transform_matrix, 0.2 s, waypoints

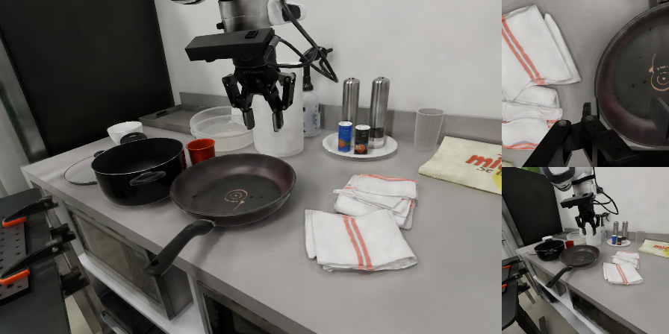R 587 -242 228, 9 2 -100, -41 91 -2, 54. Camera 261 -674 408, 50 75 -44, 80 -59 -9
matrix: -0.909 -0.407 0.089 0.587 -0.407 0.913 0.017 -0.242 -0.088 -0.021 -0.996 0.228; gripper: 0.054

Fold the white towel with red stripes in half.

matrix: -0.874 -0.476 0.099 0.613 -0.481 0.876 -0.036 -0.280 -0.069 -0.079 -0.994 0.213; gripper: 0.055
